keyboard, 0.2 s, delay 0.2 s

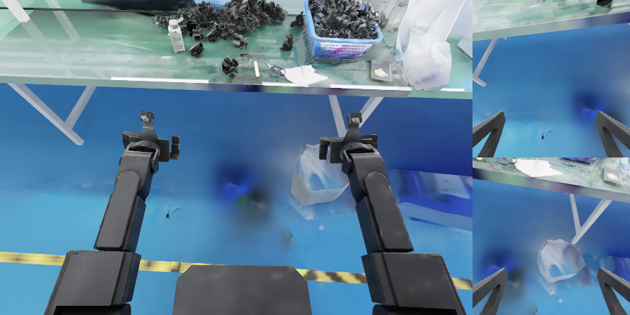R 318 520 378, 14 55 82, 98 -17 -5, 99. L -240 515 384, -8 54 84, 99 16 0, 99. Base. Camera 618, 0 85 52, 100 0 0

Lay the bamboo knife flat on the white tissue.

B 6 -5 0.9
